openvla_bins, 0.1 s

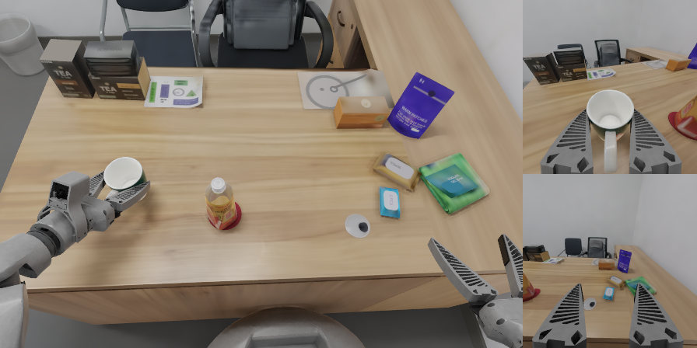R 370 124 564, -6 -63 78, 100 -4 5, 119. L -324 15 761, 21 -42 88, 96 27 -10, 94. Camera 773, 6 -51 -86

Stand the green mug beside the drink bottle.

128 128 128 128 128 128 253 132 131 126 128 128 128 111
